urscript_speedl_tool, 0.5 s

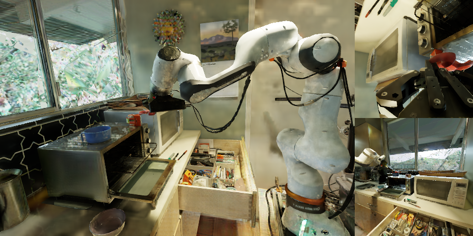R -115 153 852, -27 66 70, -94 -3 -34, 5. Camera 508, -1 22 98, 100 5 0

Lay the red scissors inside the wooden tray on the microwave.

speedl(in_tool([-0.217, -0.089, 0.180, -0.26, -0.04, -0.21]), a=5)
rq_move(254)
